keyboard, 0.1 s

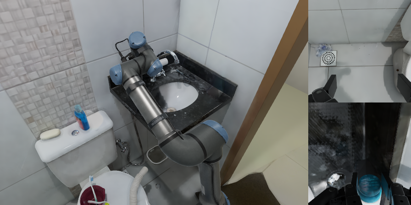R -62 625 962, 2 84 55, -52 -46 72, 37. L -580 771 186, -29 88 38, 80 0 60, 87. Camera 701, 0 68 74, 100 -1 0

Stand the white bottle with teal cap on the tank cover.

R> a12 r8 s9 i1 j1 x37
